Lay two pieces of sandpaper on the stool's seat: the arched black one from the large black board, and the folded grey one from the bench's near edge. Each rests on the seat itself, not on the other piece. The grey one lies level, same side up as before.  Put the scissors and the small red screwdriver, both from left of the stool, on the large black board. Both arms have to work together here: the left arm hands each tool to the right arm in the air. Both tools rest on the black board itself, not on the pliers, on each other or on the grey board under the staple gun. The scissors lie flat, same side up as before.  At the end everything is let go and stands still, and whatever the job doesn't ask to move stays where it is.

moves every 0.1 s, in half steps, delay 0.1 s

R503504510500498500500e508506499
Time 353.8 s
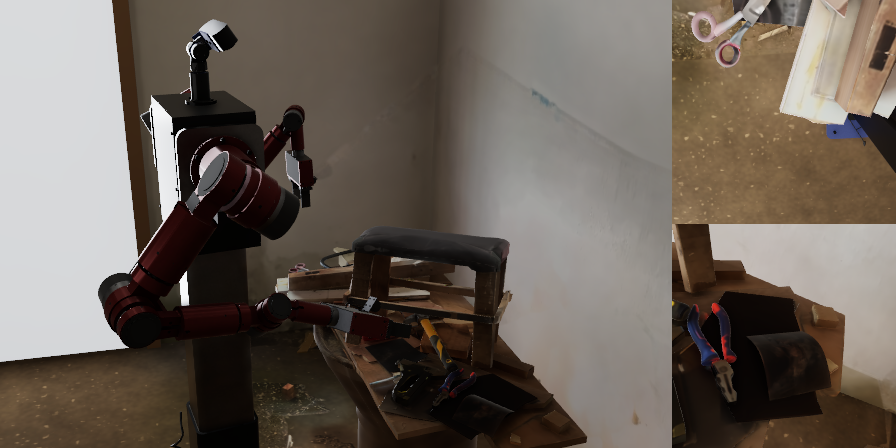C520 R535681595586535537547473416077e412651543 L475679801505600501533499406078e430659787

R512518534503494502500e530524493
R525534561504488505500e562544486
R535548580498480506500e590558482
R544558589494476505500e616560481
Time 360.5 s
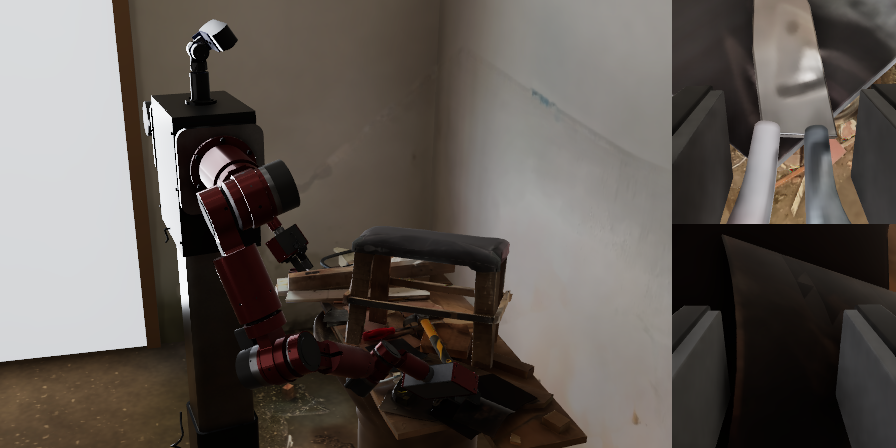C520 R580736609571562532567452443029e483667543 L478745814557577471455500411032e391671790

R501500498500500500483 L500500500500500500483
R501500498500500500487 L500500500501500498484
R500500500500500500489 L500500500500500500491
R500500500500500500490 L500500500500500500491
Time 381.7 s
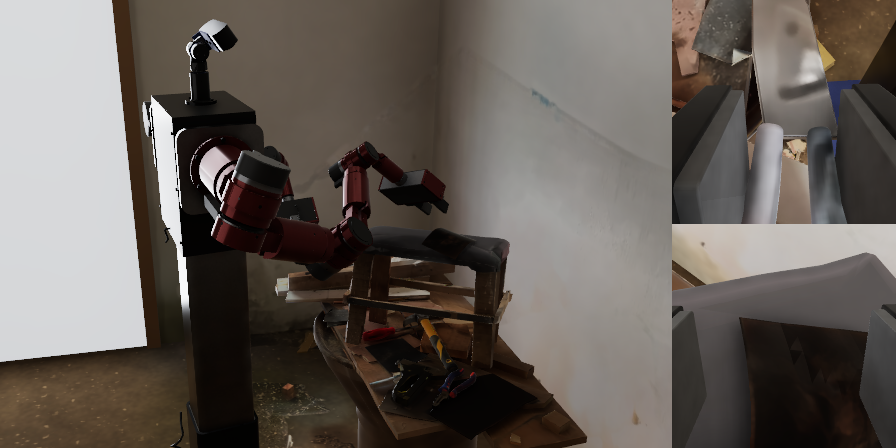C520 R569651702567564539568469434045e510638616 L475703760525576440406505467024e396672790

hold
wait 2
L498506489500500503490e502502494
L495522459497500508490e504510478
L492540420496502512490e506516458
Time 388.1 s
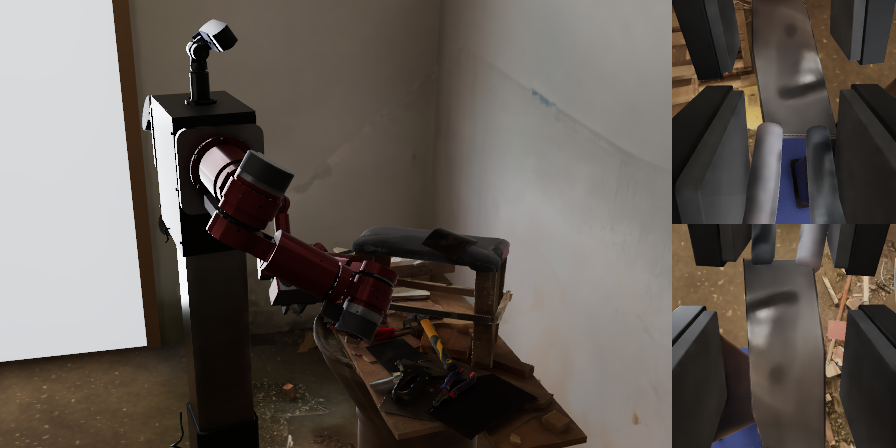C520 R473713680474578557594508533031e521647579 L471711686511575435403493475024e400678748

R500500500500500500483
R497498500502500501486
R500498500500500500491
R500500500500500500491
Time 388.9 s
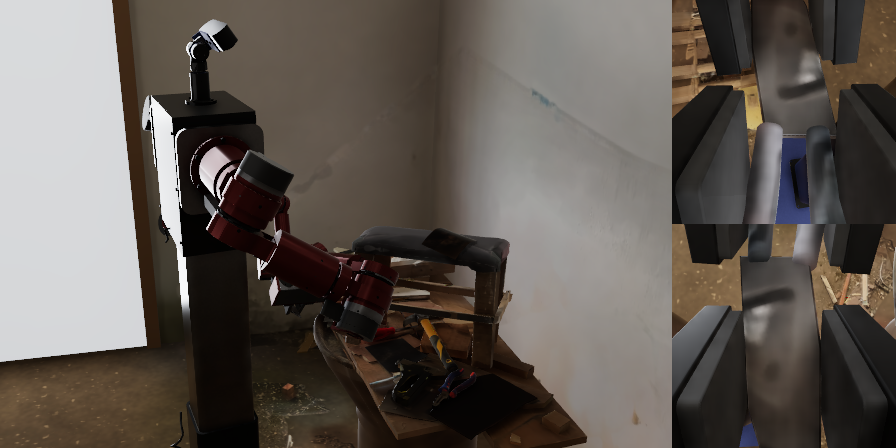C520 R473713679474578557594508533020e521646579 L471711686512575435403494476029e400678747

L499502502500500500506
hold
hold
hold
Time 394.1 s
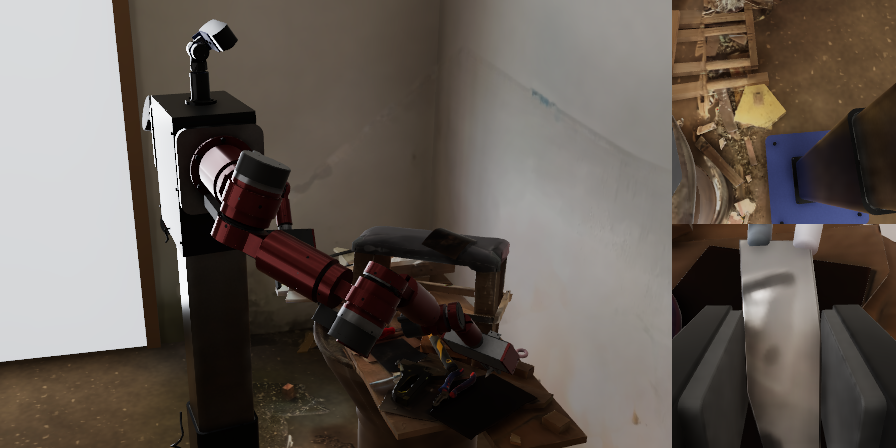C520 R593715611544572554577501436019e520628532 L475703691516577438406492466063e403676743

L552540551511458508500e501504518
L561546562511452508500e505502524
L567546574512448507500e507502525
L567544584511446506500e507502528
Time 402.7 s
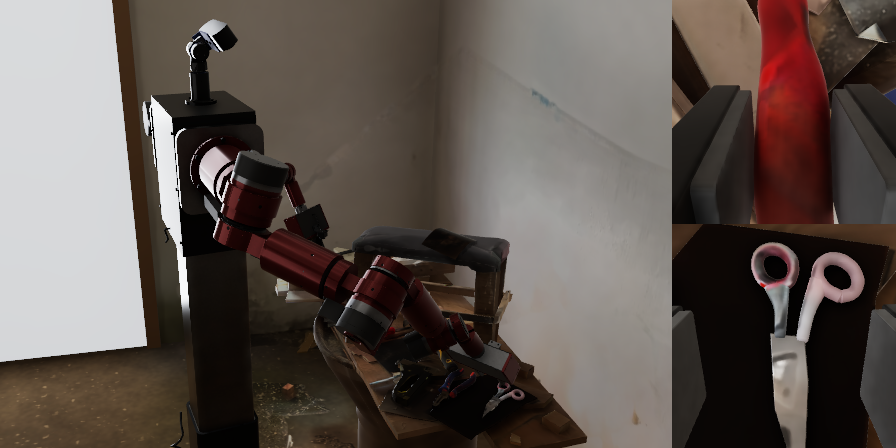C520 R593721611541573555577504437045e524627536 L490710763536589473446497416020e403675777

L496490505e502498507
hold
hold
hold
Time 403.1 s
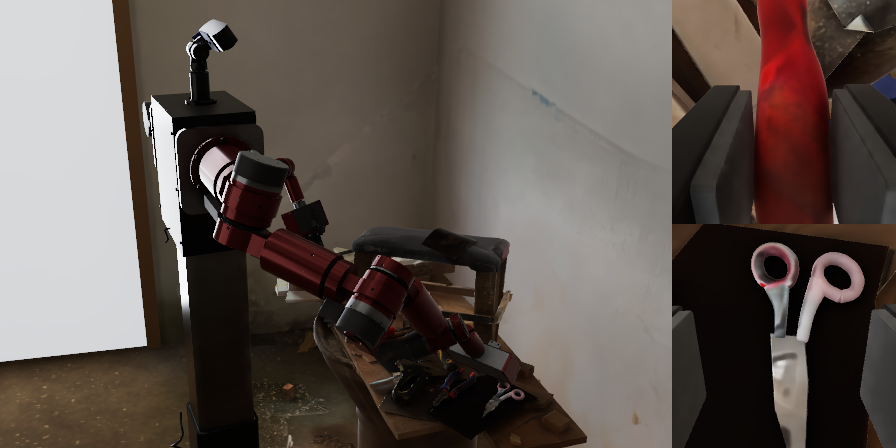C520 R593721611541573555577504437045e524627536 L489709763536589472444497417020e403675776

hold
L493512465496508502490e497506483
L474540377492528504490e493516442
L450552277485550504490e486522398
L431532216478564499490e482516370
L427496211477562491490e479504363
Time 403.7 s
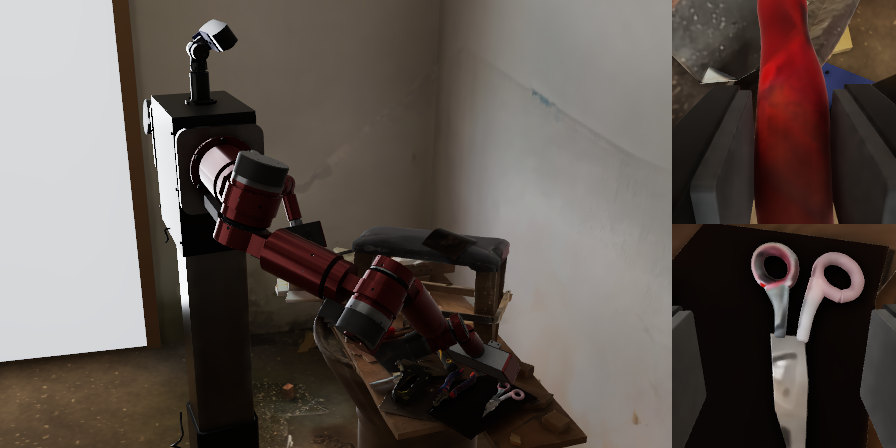C520 R593721611541573555577504437045e524627536 L480717721522586454419490442020e401677761

L437466258478550486490e483494381
L461464350484532491490e491492424
L487482443494512498490e500494470
L498496489
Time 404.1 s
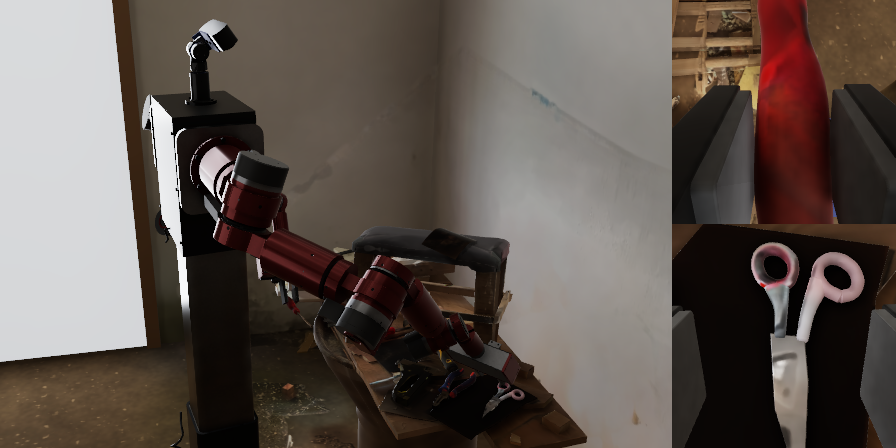C520 R593721611541573555577504437045e524627537 L471712687514579440406491466020e399677743

hold
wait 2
R485504517499496502500e502500507
R443514567498484506500e507506520
R385518626497468508500e513514539
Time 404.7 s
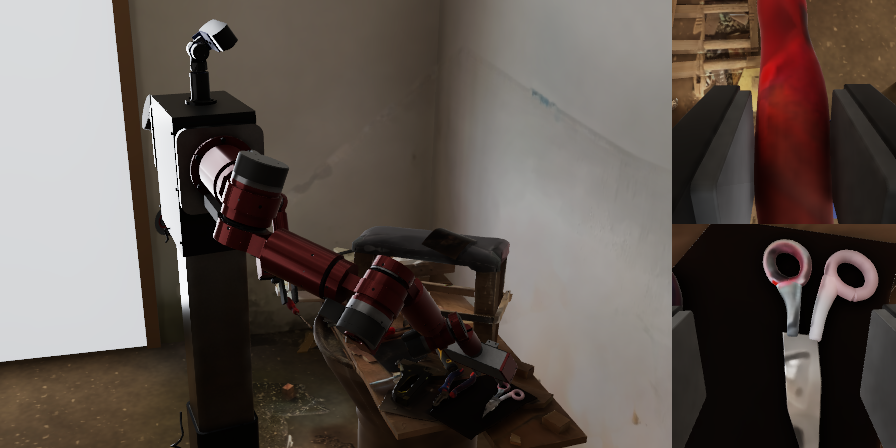C520 R587722618537574556580505441045e524628540 L471712687514579440406491466020e399677743

R329514668496454509500e514522552
R280504684499444512500e515526568
R242484678500436510500e511530576
R223462654502432507500e506530579
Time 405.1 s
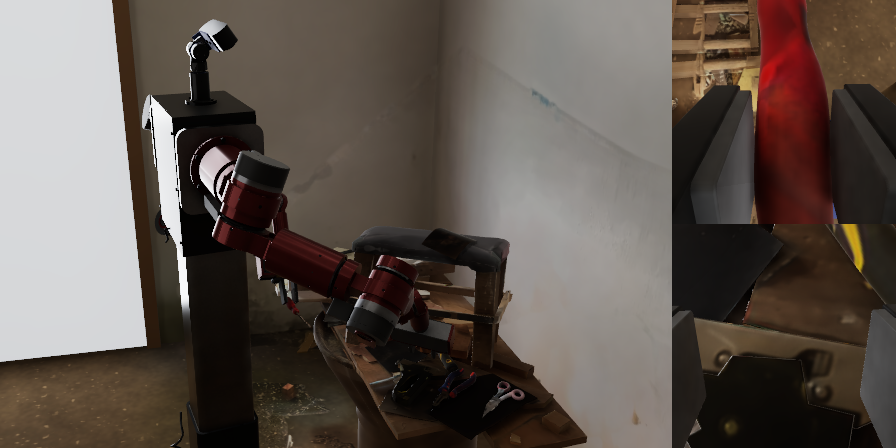C520 R542723654507578563597509478045e527633552 L471712687514579440406491466020e399677743

R224442622506432505500e502528578
R247432584507438500500e497526575
R288430552508446499500e494522562
R341440527510458500500e493516547
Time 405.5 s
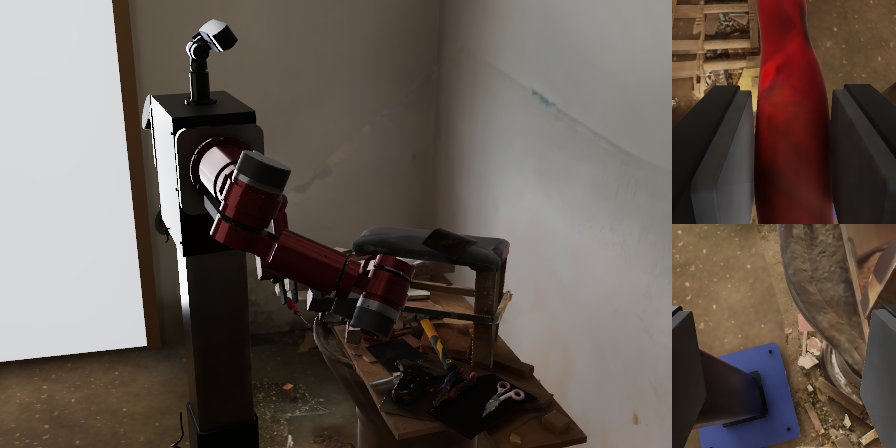C520 R488710673477575562596509525045e527638566 L471712687514579440406491466020e399677743

R407462511507476500500e495508526
R466486502503492500500e499504512
R494496501
hold
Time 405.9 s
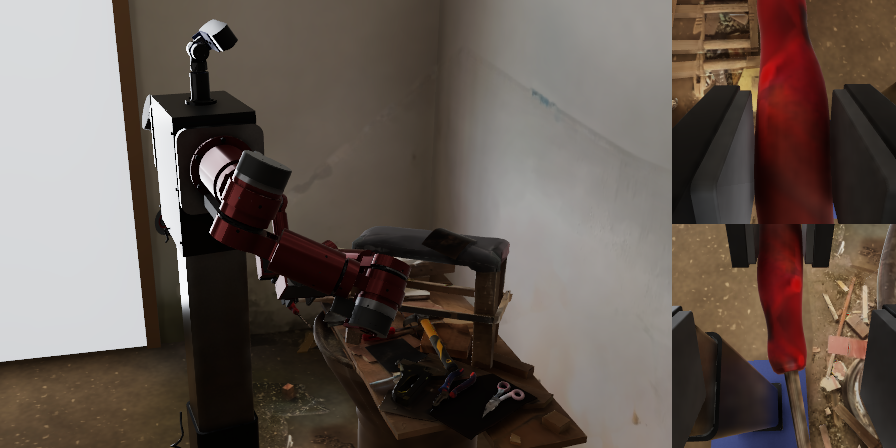C520 R476705675470573562593509535045e526640571 L471712687514579440406491466020e399677743

hold
hold
R496510505497498500492
R493518512497496500492
R494518515
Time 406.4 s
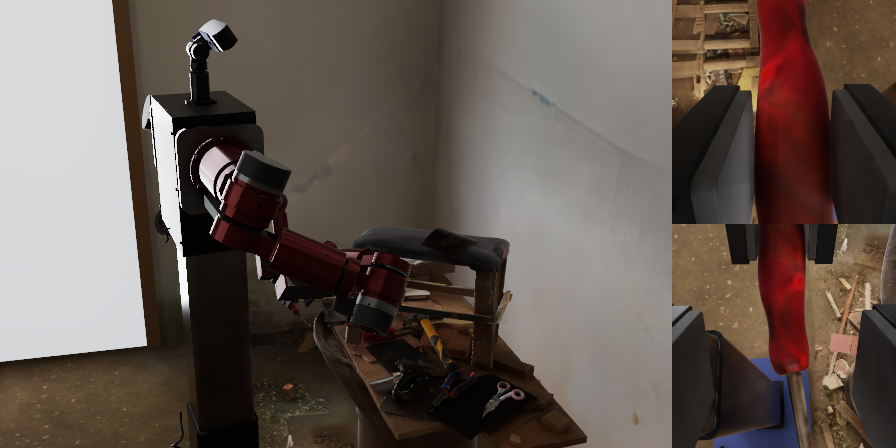C520 R476707676469574560593509536038e526639573 L471712687514579440406491466020e399677742

R492520514498496499500 Le493498482
R492520514 Le491496478
R494520515497496498500
R491520513
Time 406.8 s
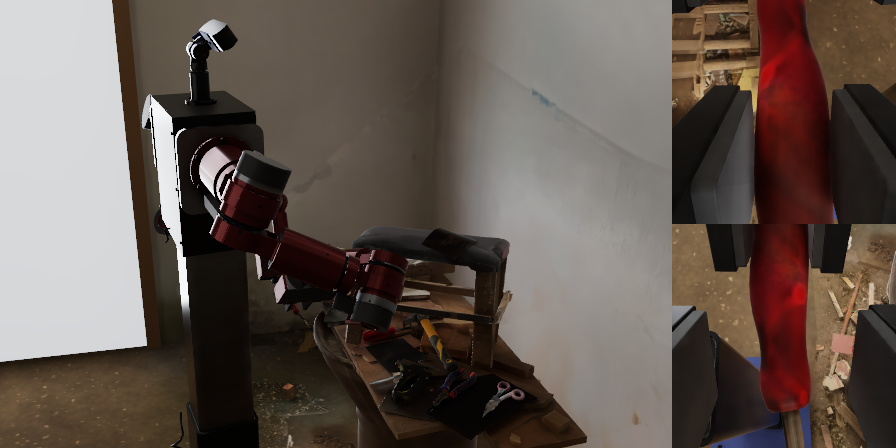C520 R475711679469575558592509538038e526640578 L471712687514579440406491466020e398677741

R492516514
R495510506500498500491
R497502500500498500491e504492508 Le493498485
R500500500500500500483 Le494498488
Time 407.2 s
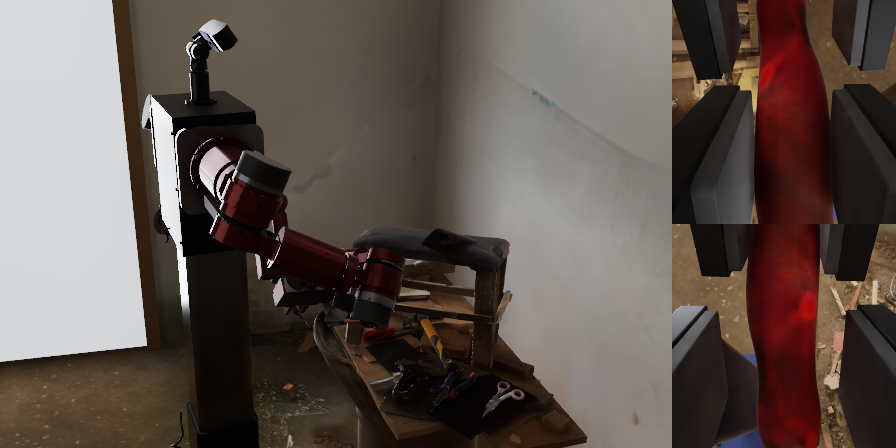C520 R473713681468575558592509539030e525640581 L471712687514579441406491466020e398676740

R502500501498500499483
R500500500500500500486
R500500500500500500488
R500500500500500500488
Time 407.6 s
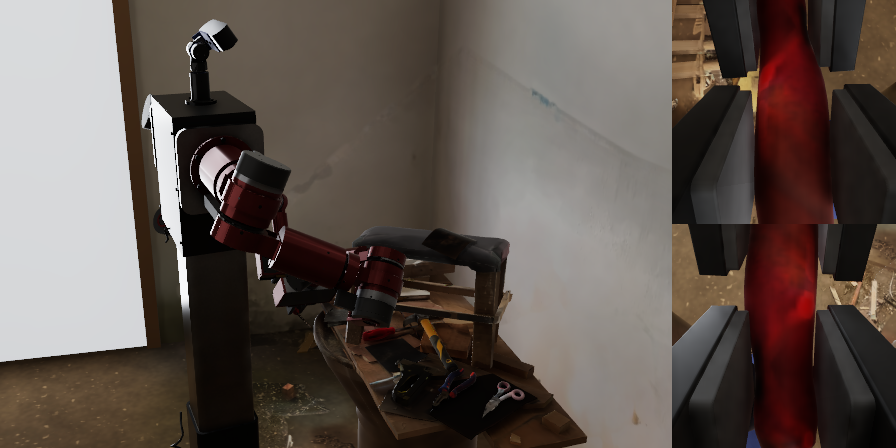C520 R474714681468575558592509539017e526640582 L471712687514579440406491466020e398676739

R500500500500500500493
R500500500500500500493
R500500500500500500493
hold
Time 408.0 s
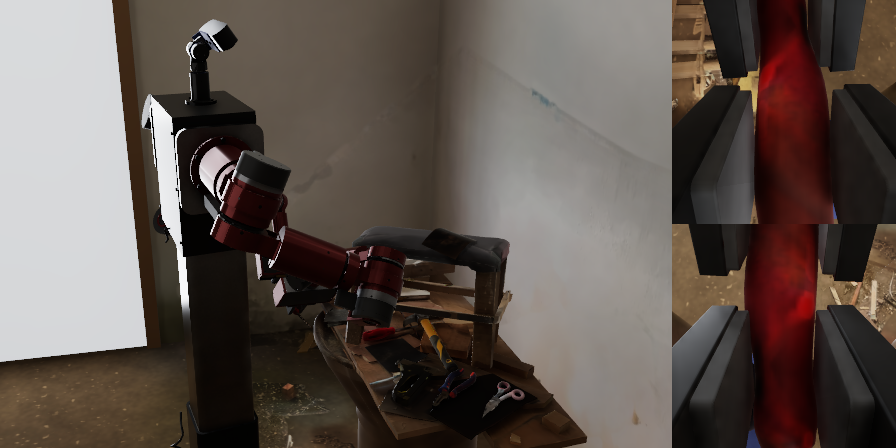C520 R474714681468575558592508539017e526640582 L471712687514579440406491466020e398676739

L500500500500498500516
L500500500500498500516
L500500500498502499506
hold
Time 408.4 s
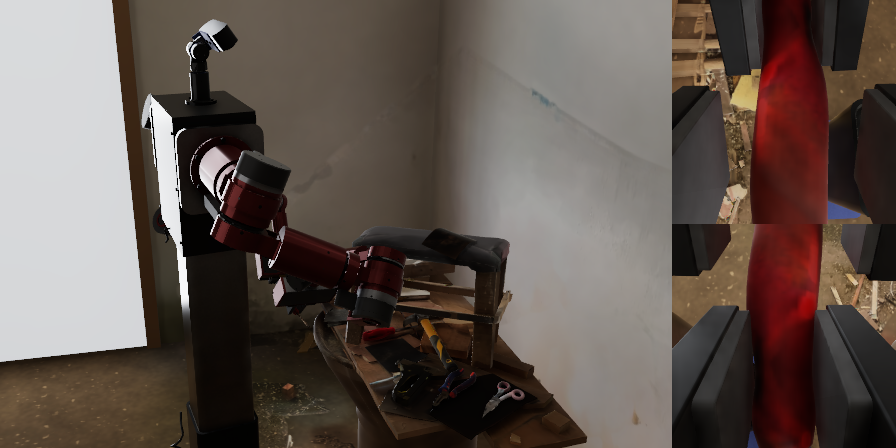C520 R474714681468575558592509539016e526640582 L471712687514579440406491466036e398676739

hold
hold
L500490500500500500507
L500482503500500500507
L503482502
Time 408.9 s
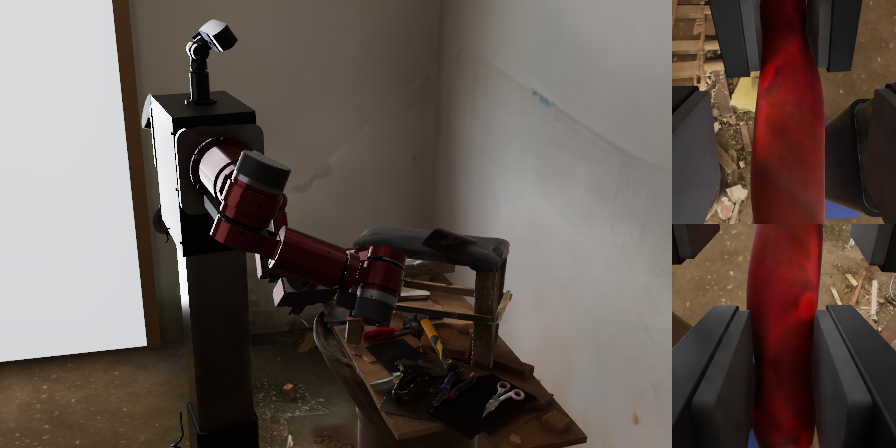C520 R474714681468575558592509539016e526640582 L471710687514579440406491466042e398676739

L502484501500500500507
L502484501500500500507
L502486501
L502488501
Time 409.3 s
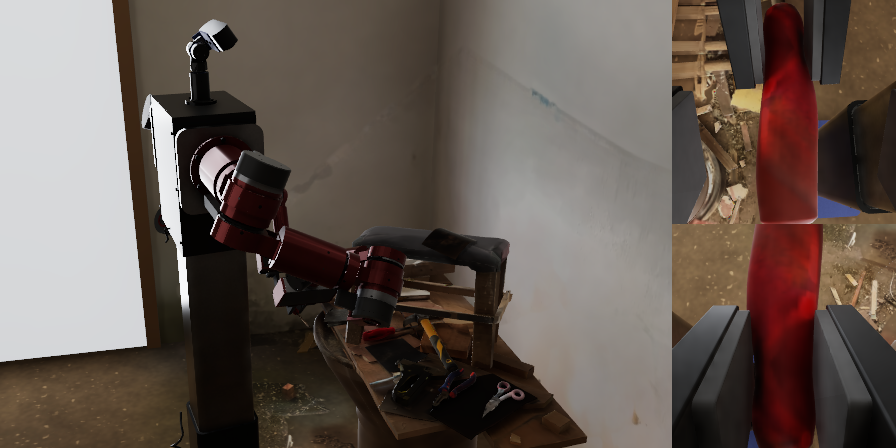C520 R474714681468575558592509539016e526639582 L471707688514579440406491466049e399676738

R500490500 L503480502500500500508e503496485
R500480500 L503474502500500500508e506494485
R502474501 L503474500498500499508
R502474501 L503476502498500499506
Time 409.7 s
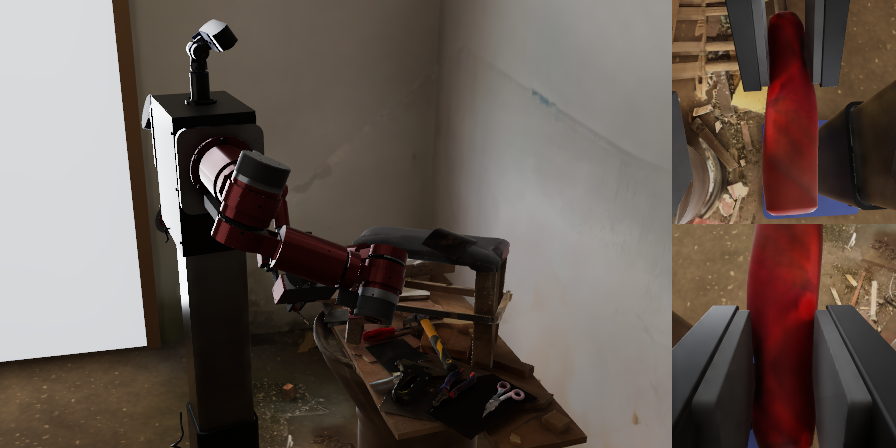C520 R474711680468575558592509539016e526638582 L471703688514579441406491466059e401675736

R500486500 L502486501
R500496500 L503496500
L500500500
hold
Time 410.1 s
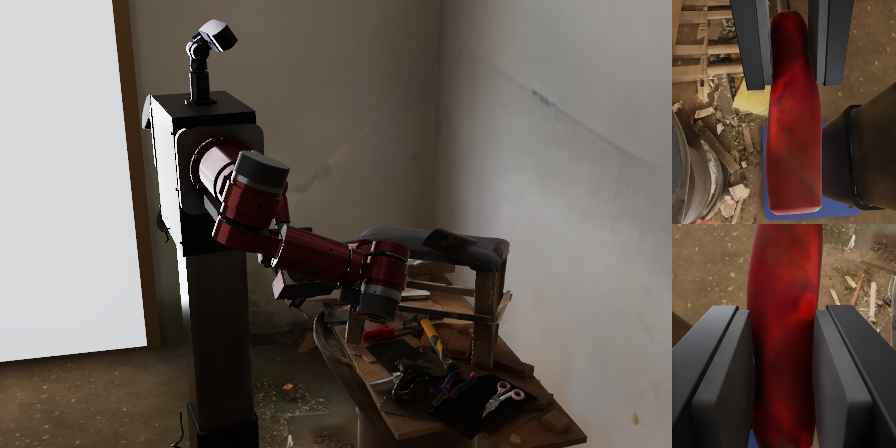C520 R474708681468575558592508539016e527637581 L472700688514579440406491466063e402675736

R513500499502506501490e496510485
R547504490504518501490e486534445
R589518466504534498490e468556402
R623538431499544494490e450562372
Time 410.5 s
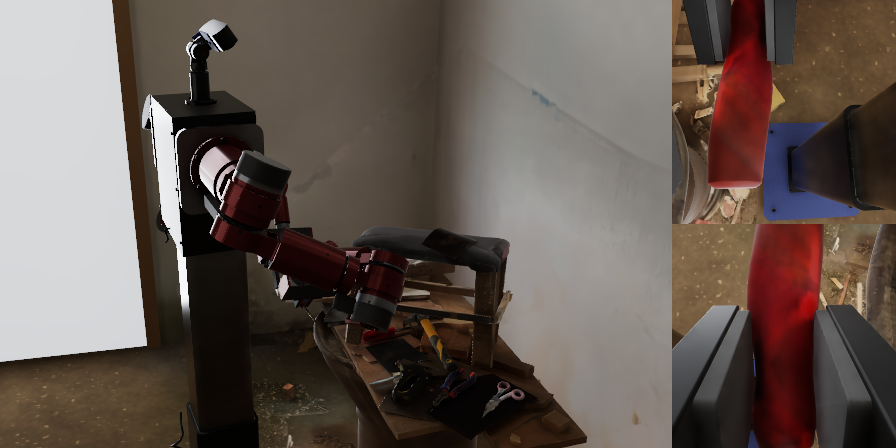C520 R485709678478574564596506527016e523642570 L472700688514579440406491466063e402675736

R630554397490546493490e438552365
R611554386487540491490e439532383
R568538414490524493490e459514425
R523518462496510499490e483504470
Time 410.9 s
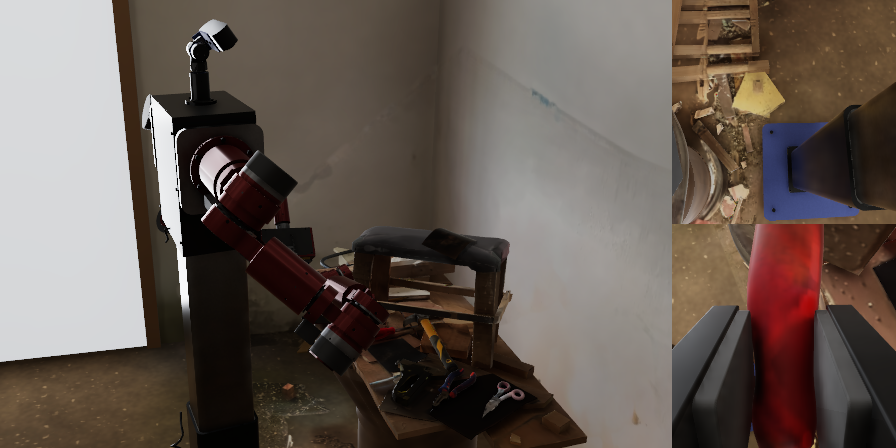C520 R508719658500579561600500500016e514650550 L472700688514579440406491466063e402675736

R503504492
hold
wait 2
R536500494500510500490e499498494
R628500475503540500490e495494479
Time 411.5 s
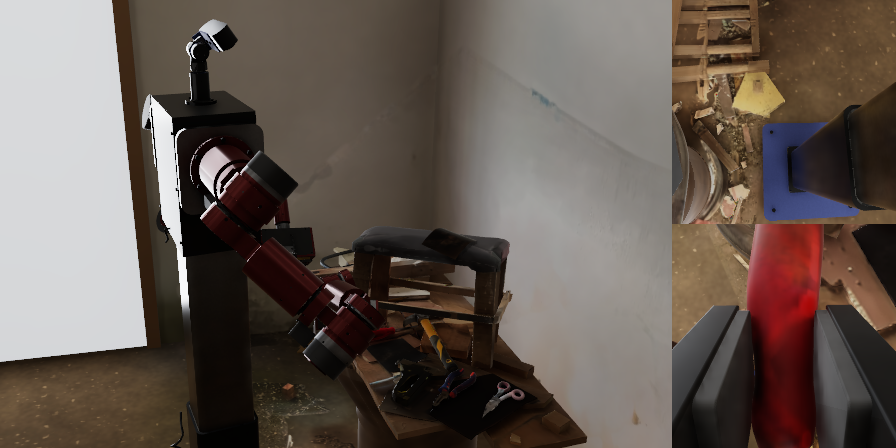C520 R511719656503579561600500495016e512650545 L472700688514579440406491466063e402675736

R725496434506572499490e487490461
R778486379506588499490e482488450
R775474340508592499490e481486449
R721468335511578498490e482486457
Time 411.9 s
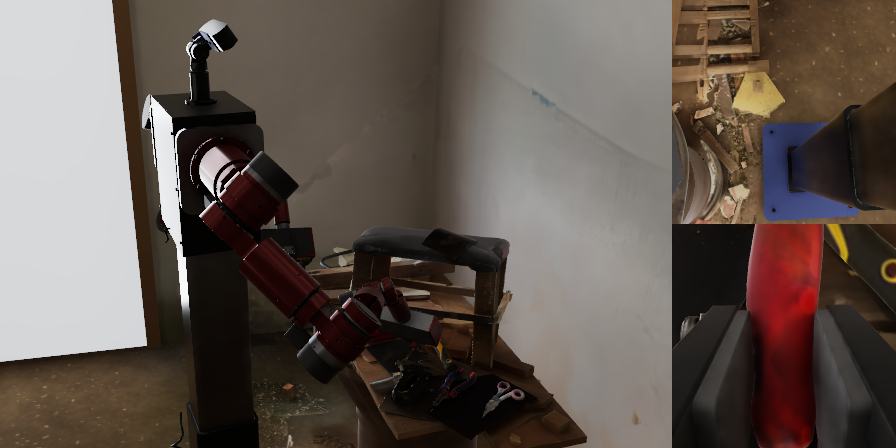C520 R566716633540576552578502437016e509648538 L472700688514579440406491466063e402675736

R631478383508548499490e487492471
R547492453503520500490e494498488
R506498492
hold
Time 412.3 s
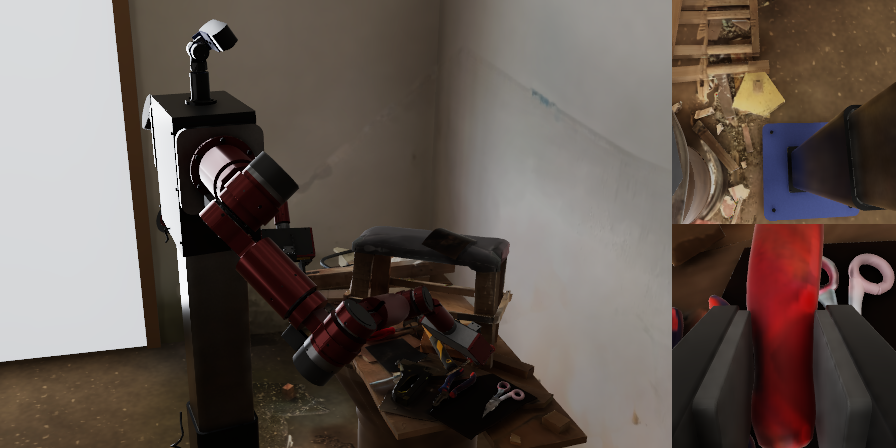C520 R583713619551574545562504422016e507647533 L472700688514579440406491466063e402675736

hold
hold
L502502501500496500500e499500502
L506508505499490502500e494502505
L513518509497480508500e488504509
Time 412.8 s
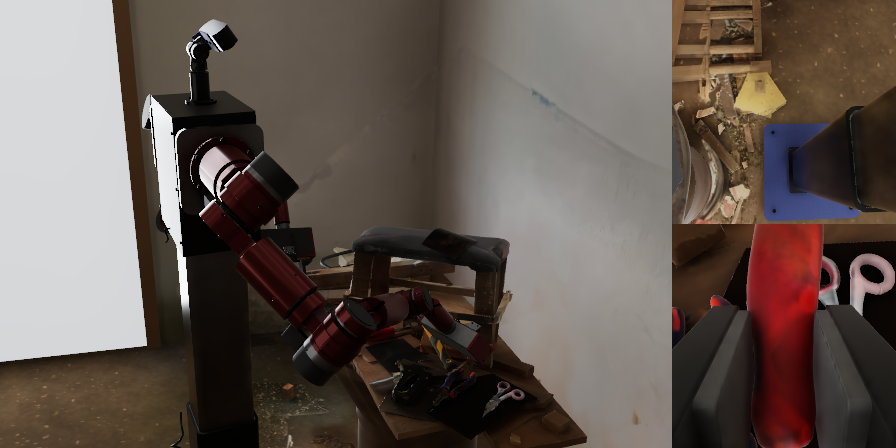C520 R583713619551574545562504422016e507647533 L472701689516579440408491463063e401675736

L520526517496468509500e482508514
L524534525494460511500e474510518
L525542533492454514500e471510523
L528546540491450513500e465510527
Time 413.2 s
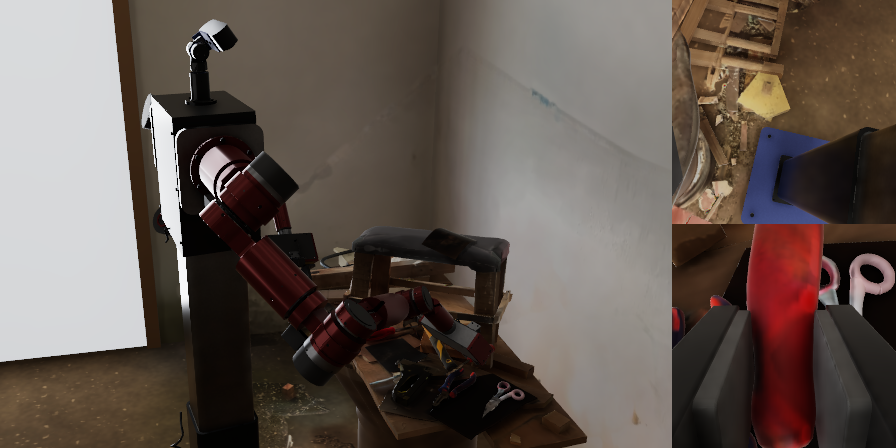C520 R583713619551574545562504422016e507647533 L478707694527577443424480438063e396677740

L527548547489446512500e461510529
L526548556489444512500e459508532
L524548565487444511500e459506532
L523544569484444508500e458506534
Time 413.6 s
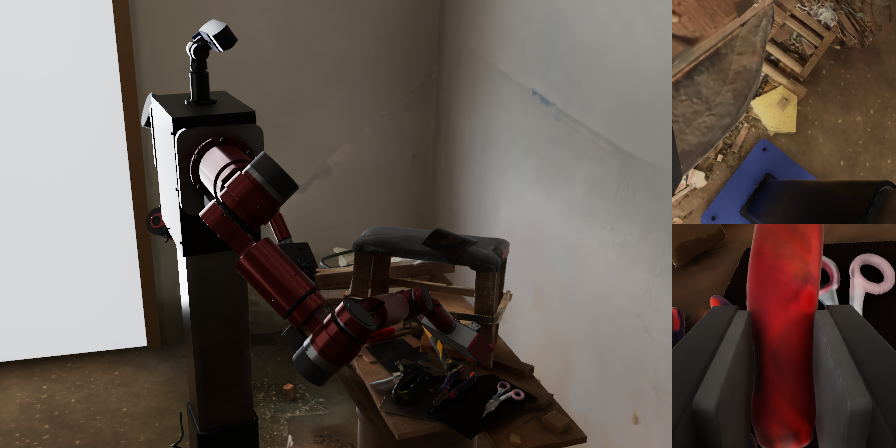C520 R583713619551574545562504422016e507647533 L486717706545574451459468415063e388678746

L518540573482446507500e457504535
L514534575482448504500e458502534
L511528576484452501500e458500534
L508524570483458500500e462498532
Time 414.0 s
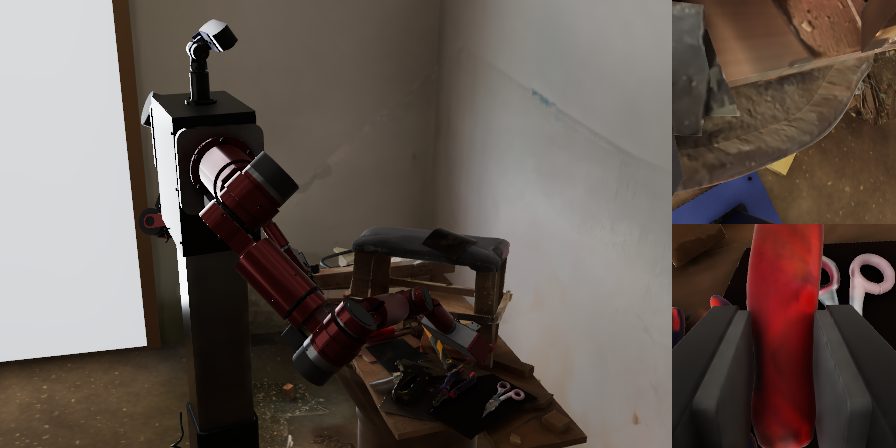C520 R583713619551574545562504422016e507647533 L490724722561569462497454411063e380679753

L504518565482462497500e466496530
L502512558485468497500e468496526
L499508549487474498500e475496524
L500504540488480496500e480496520
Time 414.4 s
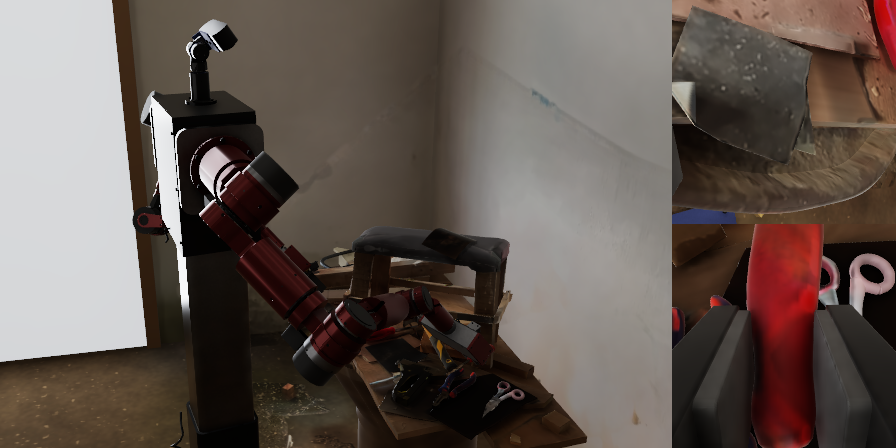C520 R583713619551574545562504422016e507647533 L492726735572563471517443420063e373678759

L499502529492486497500e485496514
L498502516496492499500e491498508
L499500504e496500502
hold
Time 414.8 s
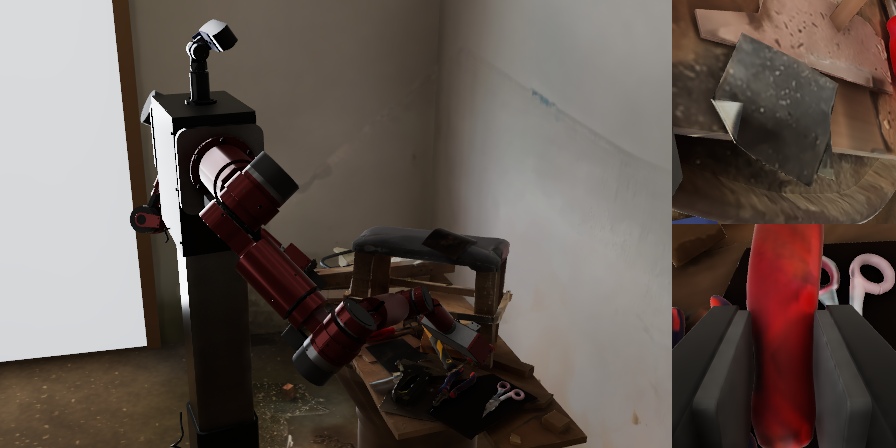C520 R583713619551574545562504422016e507647533 L492726739574561473522440423063e371678761

hold
hold
hold
R500510500 L498508493490492497491
R500520500 L498516486479486495491
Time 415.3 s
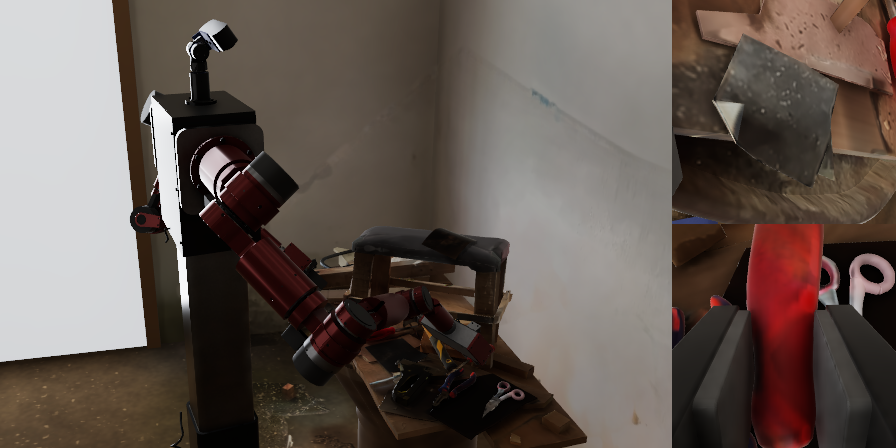C520 R583713618551574545562504422016e507647533 L492726739575560473522438425060e371678760

R498524499 L495522484478484493483
R498524499 L495522484479484495483
R497524500 L493522482478484496483
R497524500 L495520484476484495488
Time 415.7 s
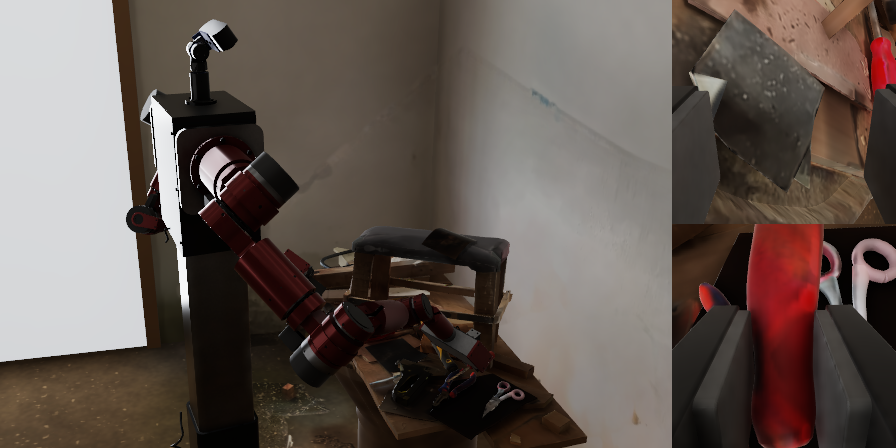C520 R583719618551574545562504422016e506649535 L491730735582550473527424441033e368677754

R497524500 L495522484476486495500
R500524500 L496522485478486493500
R500524500 L496522485478484493500
R497524500 L495522484478484496500
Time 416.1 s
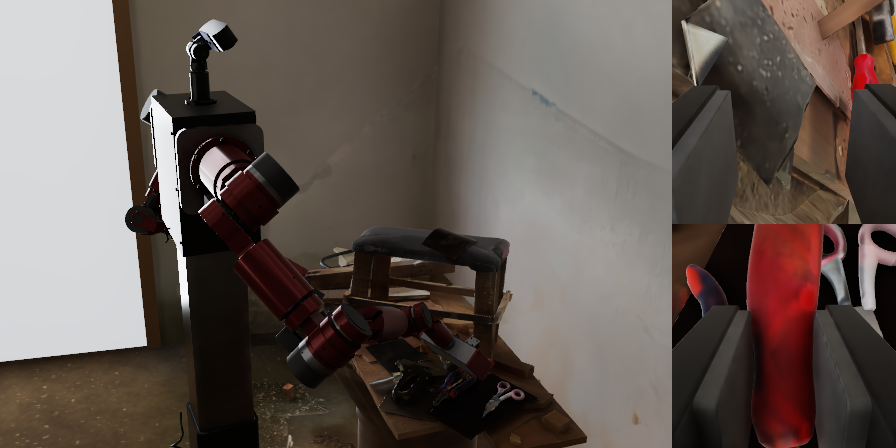C520 R583724618551574545562504422016e505651536 L491735732588541475529413459030e367676751

R497524500500498500490 L495520484478484496500
R497524500 L496520485478484493500
R498524499 L497520483478486493500
R497524500 L497520483476486495500
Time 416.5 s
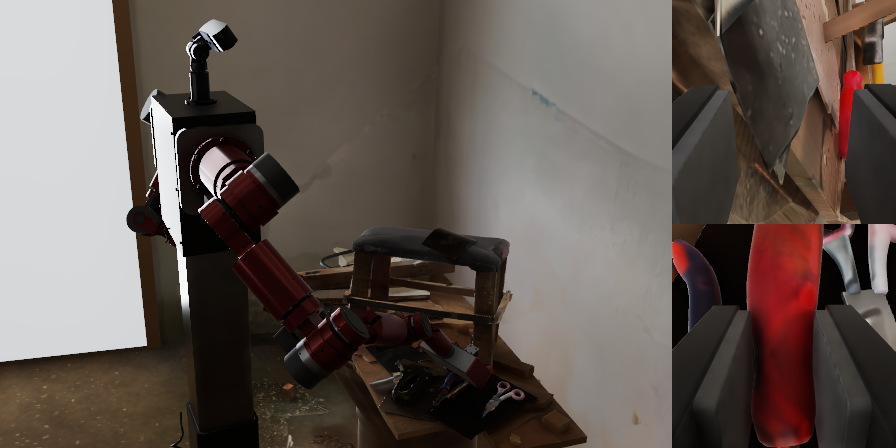C520 R583729618551573545563504422016e504653538 L490739729592532480528406479030e370677749

R497524500 L502520484479486495500
R499522502 L507520483484488495500
R500520500 L512514487487492498500
R499518502 L517508490491496498500
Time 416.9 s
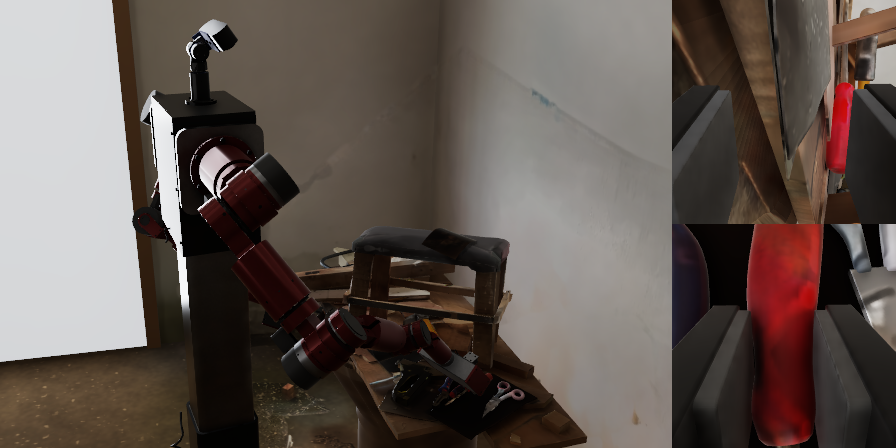C520 R583733618551573545563504422016e504655540 L491743726595527485526404494030e375678749

R497516500 L522506494
R497512500 L522504497
R500512500 L522502497
R502512501 L521502495
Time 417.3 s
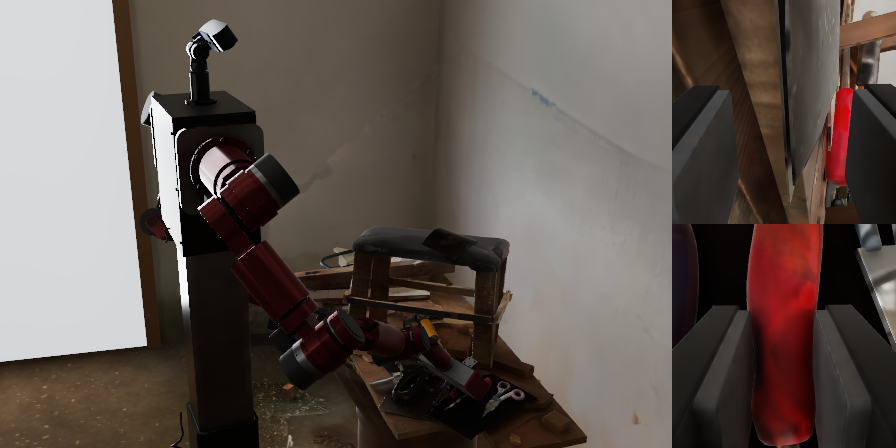C520 R583736618551573545563504422016e503656541 L495744724595526485526404496030e380678749

R499506502500500500514 L511498498500500500491
R499502502500500500512 L504494501500500500491
L500494500501500498489
L500494500501500498490
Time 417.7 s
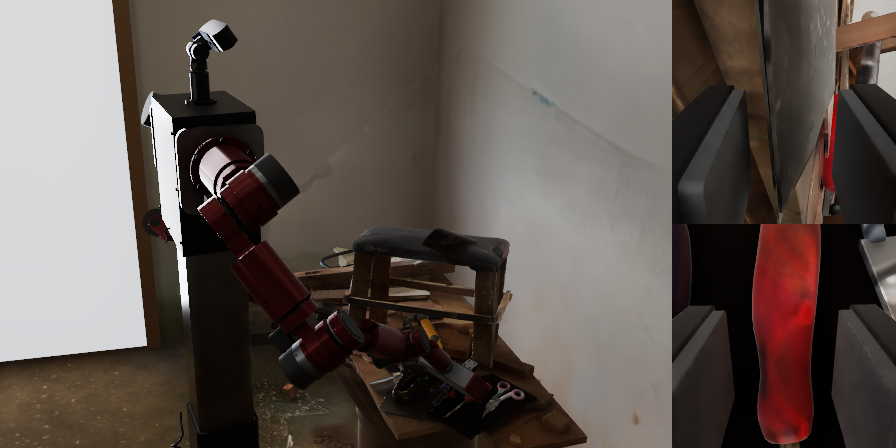C520 R582737618551574545563504422028e503657542 L497743724595526485526403496017e381678748

L500490500500500500492
L500486500500500500494
R500488500 L497486500
R500476500 L497484500
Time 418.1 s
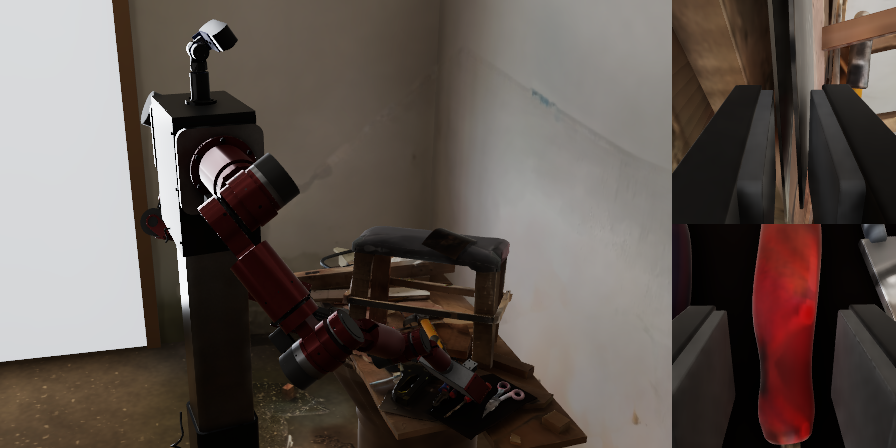C520 R582736618551574545563504422028e503656541 L497741724595526485526403496009e379678748

R501472498 L493482500500506503495
R501472498 L487480501500510503495
R501472498501500498505 L485478504502512501495
R501472498501500498505 L485478504502514501495
